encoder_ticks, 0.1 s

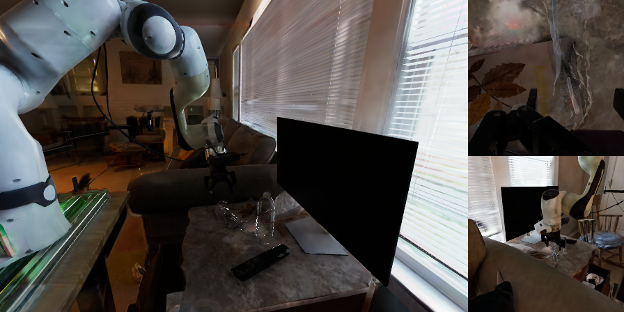R joints 8 50 25 -107 -61 132 -23, 510 263 112, 11 -33 -94, -98 -17 -6, 80. Camera 359 -484 509, 25 93 -27, 97 -26 1
2139,2612,2336,833,1359,3547,1792,80

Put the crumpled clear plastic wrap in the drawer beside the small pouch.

2144,2637,2343,867,1384,3509,1740,80
